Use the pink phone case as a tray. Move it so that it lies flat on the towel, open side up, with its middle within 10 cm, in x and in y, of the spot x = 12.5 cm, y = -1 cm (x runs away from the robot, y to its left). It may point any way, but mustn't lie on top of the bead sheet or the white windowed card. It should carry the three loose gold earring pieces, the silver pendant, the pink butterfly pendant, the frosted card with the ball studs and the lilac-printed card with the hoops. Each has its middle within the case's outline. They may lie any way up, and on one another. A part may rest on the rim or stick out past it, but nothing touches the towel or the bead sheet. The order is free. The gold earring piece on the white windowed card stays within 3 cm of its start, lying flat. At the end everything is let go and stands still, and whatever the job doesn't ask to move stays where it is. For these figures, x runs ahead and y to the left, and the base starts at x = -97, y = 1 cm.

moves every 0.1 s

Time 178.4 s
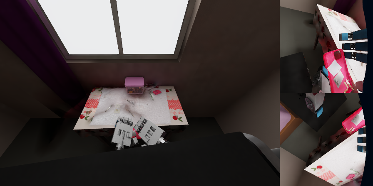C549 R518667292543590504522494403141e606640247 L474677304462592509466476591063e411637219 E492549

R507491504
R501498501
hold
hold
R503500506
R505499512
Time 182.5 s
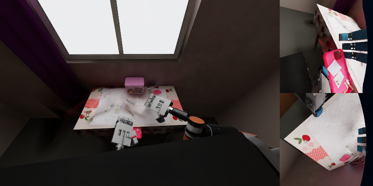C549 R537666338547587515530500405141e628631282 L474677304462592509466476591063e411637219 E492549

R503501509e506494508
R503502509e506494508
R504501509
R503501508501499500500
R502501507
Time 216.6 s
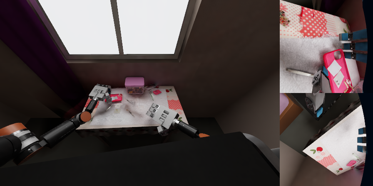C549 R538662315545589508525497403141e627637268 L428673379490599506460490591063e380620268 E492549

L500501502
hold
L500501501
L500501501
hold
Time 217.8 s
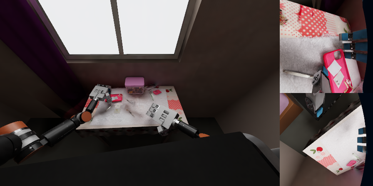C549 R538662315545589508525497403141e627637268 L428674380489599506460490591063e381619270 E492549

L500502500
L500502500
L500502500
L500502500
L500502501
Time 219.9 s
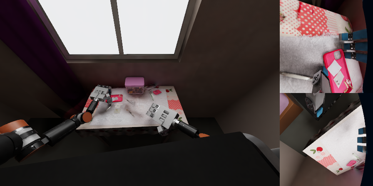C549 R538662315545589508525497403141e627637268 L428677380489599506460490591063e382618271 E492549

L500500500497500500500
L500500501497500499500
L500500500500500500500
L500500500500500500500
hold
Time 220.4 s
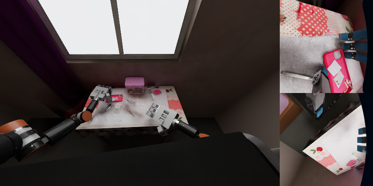C549 R538662315545589508525497403141e627637268 L428677380490599503460493591063e382618271 E492549

L500499500
L499498500
hold
hold
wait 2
L500499500500500500517
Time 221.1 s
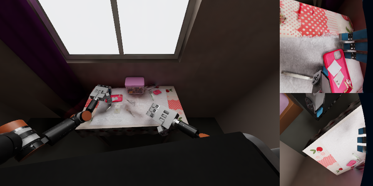C549 R538662315545589508525497403141e627637268 L428676380490599503460493591066e382618271 E492549

L500499500500500500517
L500499500500500500510
L500499500500500500506
L500493500500500500516
L500487500500500500514
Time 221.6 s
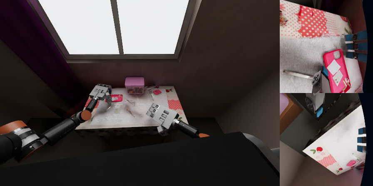C549 R538662315545589508525497403141e627637268 L428674380489599503460493591086e381619269 E492549

L501481497500500499510
L501476495500500499506
L502473484500500499505
L502482484
L503480478
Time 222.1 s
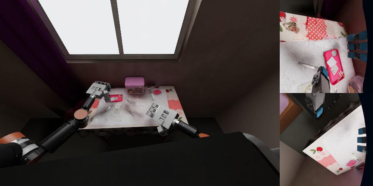C549 R538662315545589508525497403141e627637268 L428662374489599503460492591094e380626261 E492549

L502467467
L506466460
L504482477
L502497495
hold
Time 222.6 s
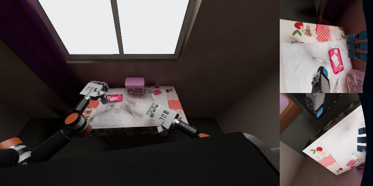C549 R538662315545589508525497403141e627637268 L429651363490599503460493591096e376629255 E492549

hold
hold
hold
hold
hold
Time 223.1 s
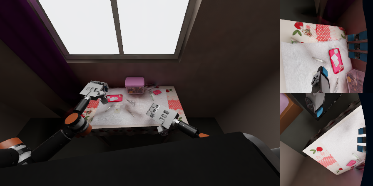C549 R538662315545589508525497403141e627637268 L429651363490599503460493591096e376629255 E492549

hold
hold
hold
hold
hold
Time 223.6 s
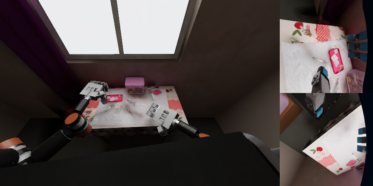C549 R538662315545589508525497403141e627637268 L429651363490599503460493591096e376629255 E492549

done
